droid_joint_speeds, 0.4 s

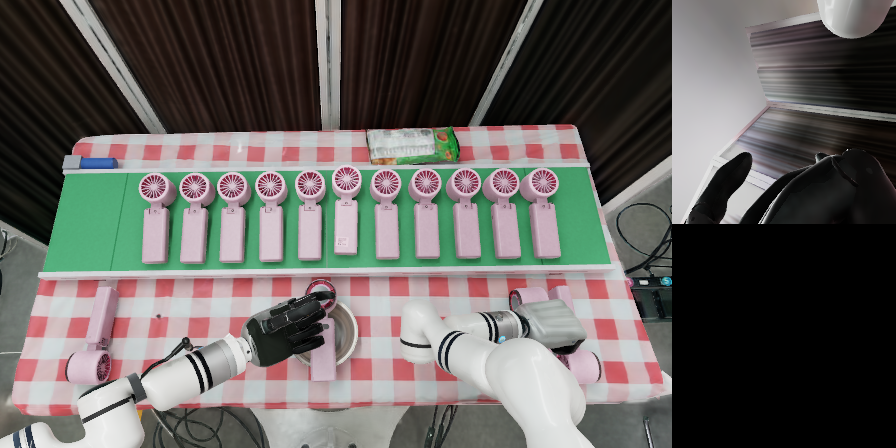R joints 73 -114 11 -45 53 100 -53, 331 -386 38, 16 -9 -98, 36 -92 14, 31, tips -28 98 112, -47 123 133, -42 84 79, -49 82 58, -69 84 49. L joints -18 -90 -40 -107 -37 3 17, 342 17 234, 54 -61 59, 45 -38 -81, 47, tips 17 93 120, 37 130 140, 40 86 94, 46 86 65, 62 90 52. Camera 209 -6 889, 37 1 -93, 3 -100 0

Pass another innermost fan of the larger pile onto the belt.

[0.08, 0.51, 0.14, -0.80, 0.12, 0.32, 0.14, 0.93, 0.000, 0.000, 0.000, 0.000, 0.000, 0.000, 0.000, 0.000, 0.000, 0.000, 0.000, 0.000, 0.000, 0.000, 0.000, 0.00, 0.00, 0.00, 0.00, 0.00, 0.00, 0.00, 0.50, 0.000, 0.000, 0.000, 0.000, 0.000, 0.000, 0.000, 0.000, 0.000, 0.000, 0.000, 0.000, 0.000, 0.000, 0.000]
